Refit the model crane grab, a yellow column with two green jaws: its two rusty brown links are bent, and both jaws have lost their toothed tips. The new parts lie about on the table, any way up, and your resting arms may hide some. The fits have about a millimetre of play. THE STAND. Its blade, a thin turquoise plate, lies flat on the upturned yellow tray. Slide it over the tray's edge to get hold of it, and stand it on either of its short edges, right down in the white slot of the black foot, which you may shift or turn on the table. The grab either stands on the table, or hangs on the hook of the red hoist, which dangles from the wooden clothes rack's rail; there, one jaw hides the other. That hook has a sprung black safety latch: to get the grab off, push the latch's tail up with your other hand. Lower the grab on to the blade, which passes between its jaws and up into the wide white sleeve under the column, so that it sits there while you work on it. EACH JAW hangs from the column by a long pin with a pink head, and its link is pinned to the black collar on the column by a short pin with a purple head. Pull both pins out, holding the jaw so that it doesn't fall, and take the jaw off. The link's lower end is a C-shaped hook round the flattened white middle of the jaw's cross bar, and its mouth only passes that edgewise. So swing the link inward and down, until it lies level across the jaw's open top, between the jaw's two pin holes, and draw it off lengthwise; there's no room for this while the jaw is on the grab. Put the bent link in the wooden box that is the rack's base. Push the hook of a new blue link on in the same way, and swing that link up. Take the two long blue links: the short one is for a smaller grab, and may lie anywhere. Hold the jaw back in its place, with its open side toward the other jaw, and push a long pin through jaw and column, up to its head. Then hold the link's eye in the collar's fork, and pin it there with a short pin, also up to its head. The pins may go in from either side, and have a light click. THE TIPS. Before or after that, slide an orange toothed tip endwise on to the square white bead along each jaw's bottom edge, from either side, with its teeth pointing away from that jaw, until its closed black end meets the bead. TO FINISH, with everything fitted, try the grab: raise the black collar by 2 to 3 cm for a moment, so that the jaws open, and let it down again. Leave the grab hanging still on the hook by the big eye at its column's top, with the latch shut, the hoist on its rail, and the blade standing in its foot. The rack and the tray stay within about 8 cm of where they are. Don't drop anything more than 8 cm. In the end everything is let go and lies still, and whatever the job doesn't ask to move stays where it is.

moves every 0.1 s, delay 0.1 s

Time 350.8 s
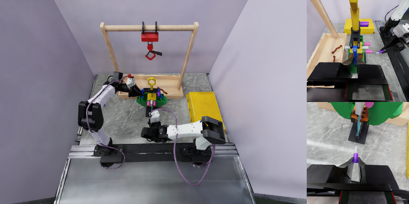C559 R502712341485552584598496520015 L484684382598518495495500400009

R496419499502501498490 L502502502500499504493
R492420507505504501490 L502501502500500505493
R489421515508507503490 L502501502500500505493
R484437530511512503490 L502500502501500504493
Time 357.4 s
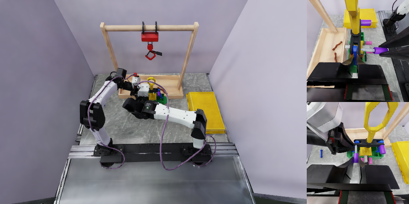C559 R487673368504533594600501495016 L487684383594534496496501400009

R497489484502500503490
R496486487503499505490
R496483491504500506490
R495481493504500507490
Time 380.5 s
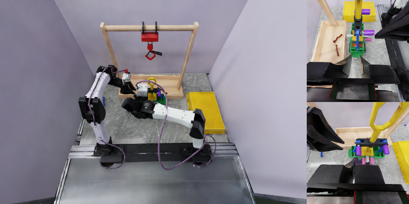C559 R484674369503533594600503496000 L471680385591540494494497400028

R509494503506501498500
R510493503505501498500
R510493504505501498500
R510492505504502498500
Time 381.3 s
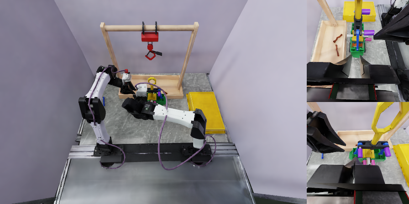C559 R483673371502528596600503497000 L471680385591540494494497400028

R512498508502502497500
R512499508502502497500
R511499506501502497500
R511499504501502498500
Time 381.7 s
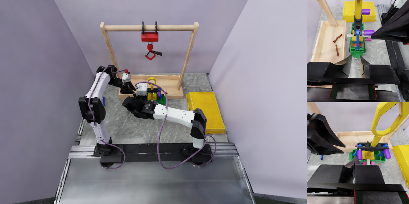C559 R484673373502527596600502497000 L471680385591540494494497400028

R511499503
R510499502
R510499502
R510499502
R510499502
R508498501
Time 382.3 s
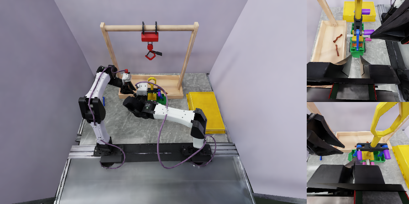C559 R485673373503527596600502496000 L471680385591540494494497400028

R506497501
R504498501
R504499501
R504499501
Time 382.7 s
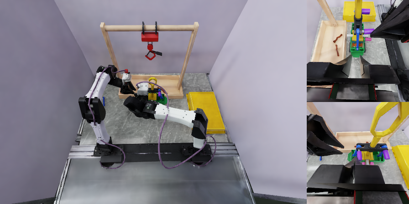C559 R485672373503527596600502496000 L471680385591540494494497400028

R504499501
R504499501
R504499501
R503500501
R503499501
R503500501
R503500500
R503500500
R503499500
R503499501
R503499500
R503500500
R503500500
R504499498
R505499496
R506498494
R505498492
R504499492500501501500
R502500492
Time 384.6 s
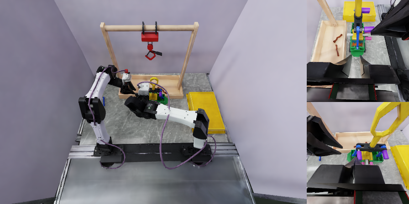C559 R487672373504527596600502495000 L471680385591540494494497400028

R500501493
R500501494
R500501495
R500501496
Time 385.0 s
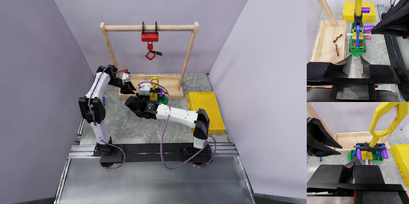C559 R488671373504527596600503494000 L471680385591540494494497400028

R499501498
R499502500
R499502501
R498502503
R499502504
R499502506
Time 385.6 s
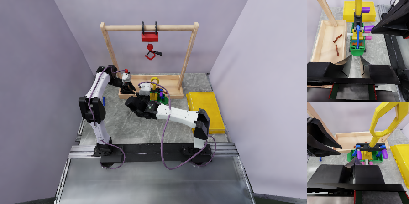C559 R488671373504526596600503495000 L471680385591540494494497400028

R499503507
R499503509
R499503508
R499504507
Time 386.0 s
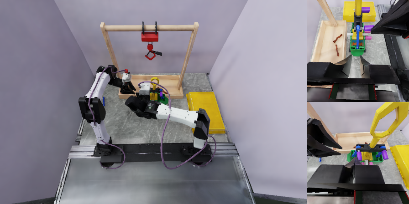C559 R488671373504526596600503495000 L471680385591540494494497400028

R499505505
R499505504
R499505504
R499506504
R499505504
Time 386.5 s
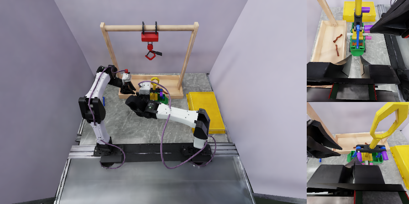C559 R488670374505526597600503494000 L471680385591540494494497400028

R499506503
R499506503
R501505500
R502505498498500500500
R504504495498500501500
R505503493
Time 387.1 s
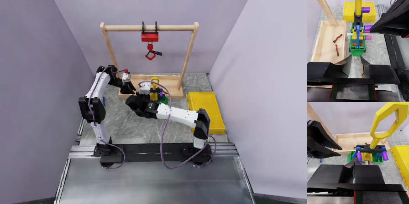C559 R488670374505525597600504494000 L471680385591540494494497400028

R506503491499499502500
R506503490
R503504491
R499504493
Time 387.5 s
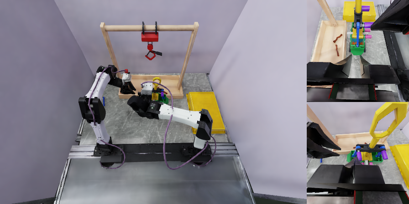C559 R491670373505525597600506494000 L471680385591540494494497400028

R497505494
R498505495498499501500
R498505496
R498505496
R498505498
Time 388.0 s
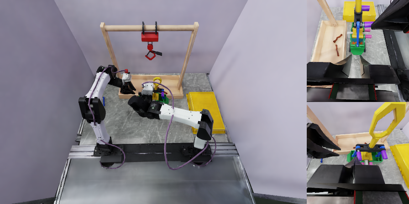C559 R491670373505525597600507494000 L471680385591540494494497400028

R498505499
R498505501
R498505502
R497505504
R498505505
R498506506
R497506507498498499500
R497507507498498499500
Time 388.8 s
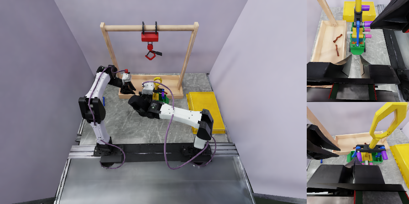C559 R491669374505525597600507493000 L471680385591540494494497400028

R496507507498498499500
R496508505498497499500
R496508504497497499500
R495509503497497499500
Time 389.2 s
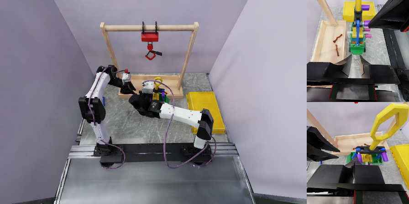C559 R492669375505525597599507493000 L471680385591540494494497400028

R495508502497497499500
R496508502497498499500
R496508502497498499500
R496508501497498499500
R496508502497498499500
R497506495498499500500
R497504489
R498503487499500500500
R499503484
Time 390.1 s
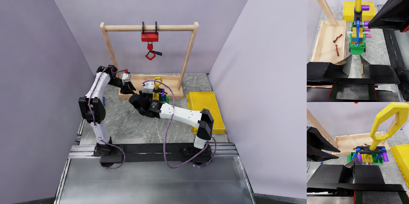C559 R492669375505525597599508492000 L471680385591540494494497400028

R498502482499498500500
R497502481
R497501483
R500504486498498501500
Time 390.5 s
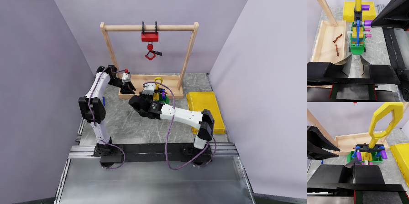C559 R492669373505524597599509492000 L471680385591540494494497400028

R502507487498497501500
R504509488497497502500
R503509489497497501500
R498509491497497500500
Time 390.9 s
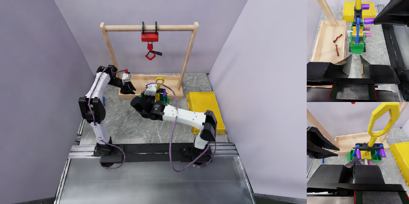C559 R495668371505524597599511492000 L471680385591540494494497400028

R493511492497497500500
R492512493497496500500
R492512493497496499500
R492511494497497500500
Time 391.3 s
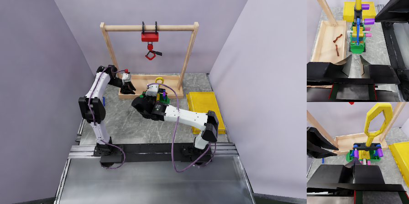C559 R497668370506525597599509492000 L471680385591540494494497400028

R485506494498496503500
R484503495498496505500
R484502496498496505500
R485502497498496505500
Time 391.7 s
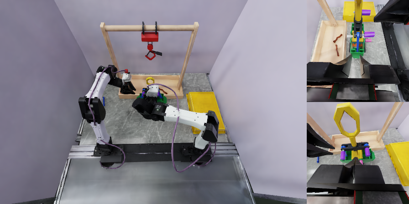C559 R498670370507525596599506491000 L471680385591540494494497400028

R487502498499497504500
R490500500499498503500
R493499501
R496497501
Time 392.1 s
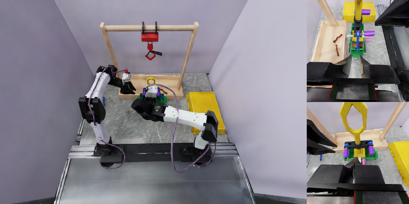C559 R495671369504527596599508494000 L471680385591540494494497400028

R499497501
hold
hold
hold
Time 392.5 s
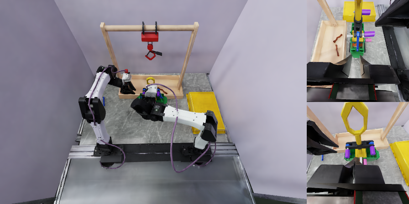C559 R495670369503527596599510494000 L471680385591540494494497400028

R496501500500500497500
R490502500500500494500
R486503501500499492500
R488506499500499490500
R493507499500500489500
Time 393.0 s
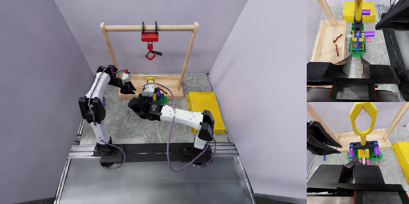C559 R490670369502527596599510495000 L471680385591540494494497400028

R499503499500501490500
R500501500501501491500
R501501500501501491500
R501501500501501491500
